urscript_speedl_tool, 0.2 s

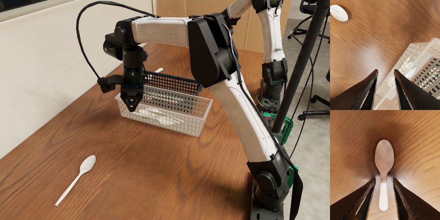R 295 526 1168, -8 99 13, 86 0 52, 38. L -109 427 597, -11 99 -3, -10 2 99, 34. Camera 540, 0 60 80, 100 0 0

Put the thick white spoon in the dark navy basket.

speedl(in_tool([-0.002, 0.004, -0.001, 0.00, 0.00, 0.00]), a=5) # right
rq_move(148) # right
speedl(in_tool([0.117, -0.098, 0.012, 0.11, 0.01, -0.91]), a=5) # left
rq_move(160) # left
